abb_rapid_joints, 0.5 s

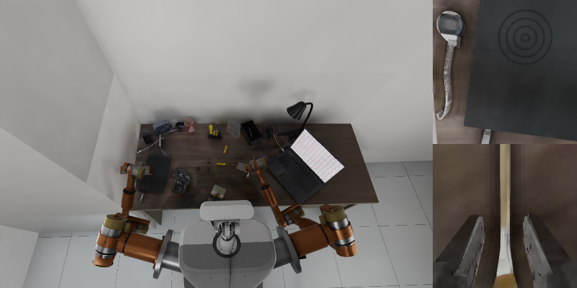R joints 138 -100 -96 -92 -15 104 42, 459 -192 43, 35 -14 -93, -37 -93 1, 20. L joints 48 87 -91 -117 -7 123 -19, 432 452 136, 29 1 -96, -2 -100 -1, 84. Camera -98 27 1446, 47 -1 -88, -4 -100 -1
T_ROB_R: MoveAbsJ [138.3,-100.1,-95.8,-91.8,-14.7,104.4,42.0], vmax, fine, tool0;
T_ROB_R: g_MoveTo 20.1;
T_ROB_L: MoveAbsJ [48.1,87.3,-90.6,-116.8,-6.6,123.1,-18.8], vmax, fine, tool0;
T_ROB_L: g_MoveTo 83.7;

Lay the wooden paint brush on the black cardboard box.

T_ROB_R: MoveAbsJ [137.8,-99.9,-95.6,-87.9,-14.5,100.9,43.5], vmax, fine, tool0;
T_ROB_R: g_MoveTo 21.3;
T_ROB_L: MoveAbsJ [47.8,87.1,-90.8,-116.7,-6.7,123.4,-18.8], vmax, fine, tool0;
